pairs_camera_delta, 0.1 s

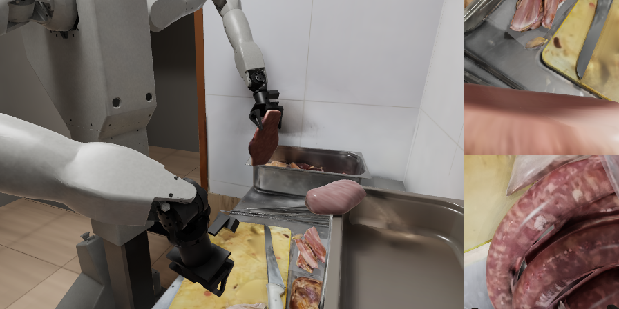R -48 254 565, 16 84 52, 80 20 -57, 60. L 149 -109 1119, 22 92 -33, -94 11 -31, 80. Base. Head 7 63. Camera 640, 0 -94 -34

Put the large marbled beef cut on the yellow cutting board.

R: position x=+0 y=+0 z=+0 grip=+1 | L: position x=-9 y=+11 z=-22 rotation rx=+0.4 ry=+3.9 rz=+0.2 grip=-40 | base forward=+0 left=+0 turn_left=+0.0
